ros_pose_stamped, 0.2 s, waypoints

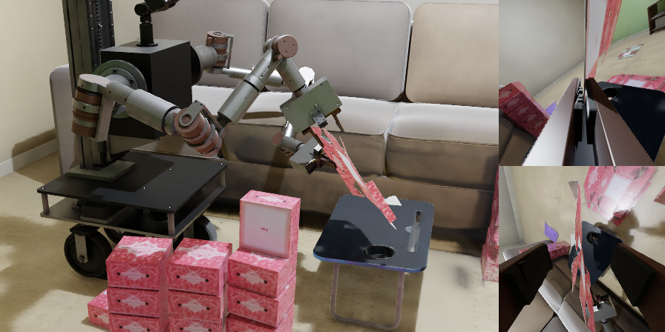R 625 -208 667, 52 21 -83, -76 -33 -56, 60. L 572 118 468, 85 -53 -5, -48 -72 -50, 3. Camera 944 -1739 1142, -32 88 -34, 94 34 0
right_pose: {position: {x: 0.6246, y: -0.2081, z: 0.6666}, orientation: {x: -0.796, y: 0.529, z: -0.168, w: 0.240}}
right_gripper: {position: 0.0595}
left_pose: {position: {x: 0.5723, y: 0.1176, z: 0.4683}, orientation: {x: 0.622, y: -0.371, z: 0.689, w: 0.013}}
left_gripper: {position: 0.0031}

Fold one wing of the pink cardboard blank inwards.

right_pose: {position: {x: 0.6371, y: -0.2034, z: 0.6456}, orientation: {x: -0.803, y: 0.521, z: -0.164, w: 0.239}}
right_gripper: {position: 0.0544}
left_pose: {position: {x: 0.5723, y: 0.1176, z: 0.4683}, orientation: {x: 0.620, y: -0.372, z: 0.691, w: 0.006}}
left_gripper: {position: 0.0000}
